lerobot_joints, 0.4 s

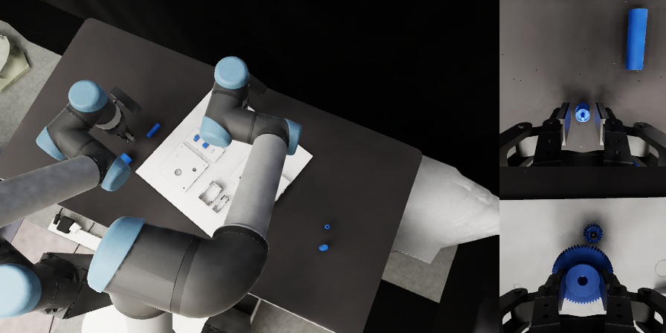R joints -173 -57 91 -124 -90 25, 632 -37 69, 0 0 -100, -31 -95 0, 30. L joints -195 -75 127 -143 -90 2, 470 259 26, 0 0 -100, -29 -96 0, 24. Camera 269 -231 1130, 22 9 -97, 39 -92 0
{"right_j1.pos": -173.0, "right_j2.pos": -57.5, "right_j3.pos": 91.4, "right_j4.pos": -123.6, "right_j5.pos": -89.8, "right_j6.pos": 24.8, "right_grip.pos": 36, "left_j1.pos": -195.4, "left_j2.pos": -74.6, "left_j3.pos": 127.5, "left_j4.pos": -143.1, "left_j5.pos": -90.1, "left_j6.pos": 1.6, "left_grip.pos": 29}

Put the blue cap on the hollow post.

{"right_j1.pos": -173.2, "right_j2.pos": -56.6, "right_j3.pos": 91.5, "right_j4.pos": -124.0, "right_j5.pos": -89.5, "right_j6.pos": 26.6, "right_grip.pos": 0, "left_j1.pos": -195.5, "left_j2.pos": -74.6, "left_j3.pos": 127.4, "left_j4.pos": -143.0, "left_j5.pos": -90.0, "left_j6.pos": 1.9, "left_grip.pos": 0}
